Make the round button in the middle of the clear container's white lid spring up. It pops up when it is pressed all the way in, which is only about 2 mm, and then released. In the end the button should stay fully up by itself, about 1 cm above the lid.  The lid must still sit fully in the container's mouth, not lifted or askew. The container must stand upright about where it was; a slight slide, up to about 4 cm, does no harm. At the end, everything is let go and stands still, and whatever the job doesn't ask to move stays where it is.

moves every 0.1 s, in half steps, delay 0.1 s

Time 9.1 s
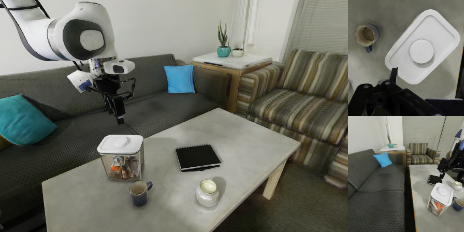C529 R448578384500600500441500581088e419425314

R499506504
R501506506
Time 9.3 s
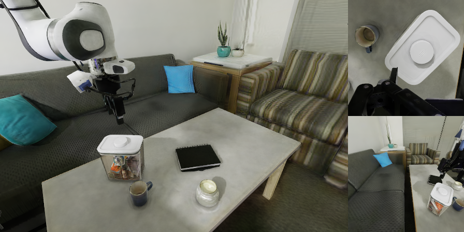C529 R448578383500600500441500581088e419425314

R501504506
R501504506
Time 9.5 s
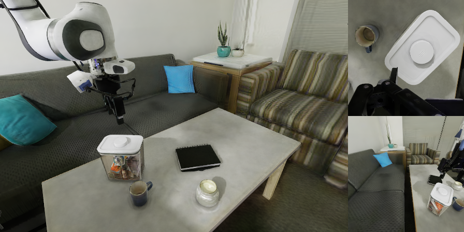C529 R448578383500600500441500581088e419425314

R501504506
R501504506
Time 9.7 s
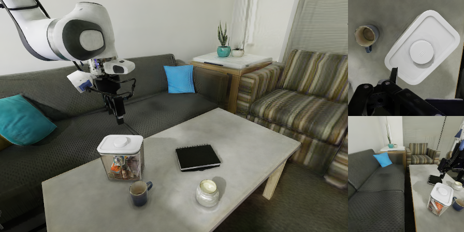C529 R447578383500600500440500580088e419425314

R502504504
R502504504
R502504504
R503504505
R503502505
R502502504
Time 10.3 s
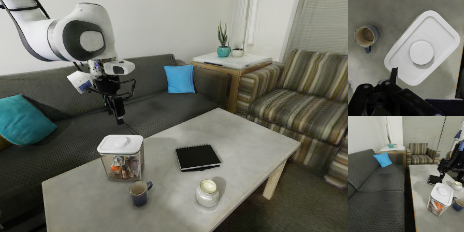C529 R447578384500600500440500580088e419426314

hold
hold
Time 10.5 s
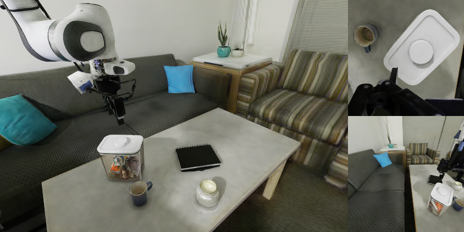C529 R448579384500600500440500580088e419426314

hold
hold
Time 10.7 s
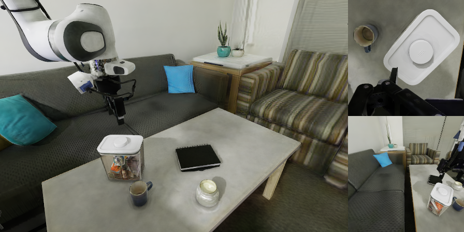C529 R448579384500600500440500580088e419426314

hold
hold
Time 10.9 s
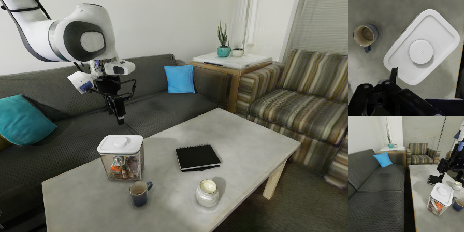C529 R448579384500600500440500580088e419426314

hold
hold
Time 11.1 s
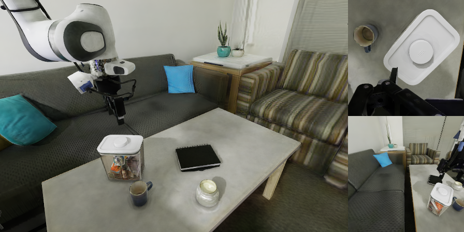C529 R448579384500600500440500580088e419426314

hold
hold
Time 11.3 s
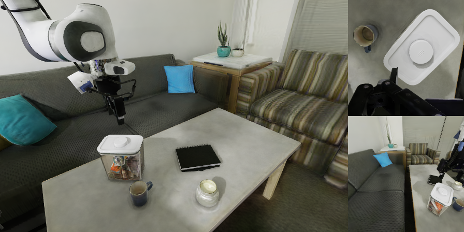C529 R448579384500600500440500580088e419426314

hold
hold
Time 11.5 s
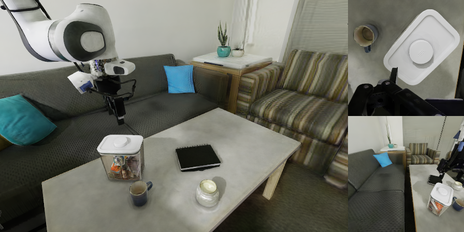C529 R448579384500600500440500580088e419426314

hold
hold
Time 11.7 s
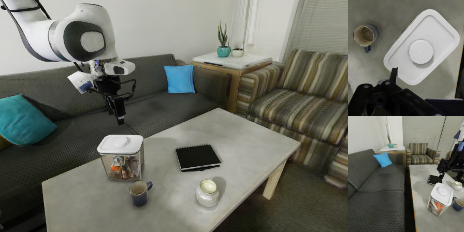C529 R448579384500600500440500580088e419426314

done
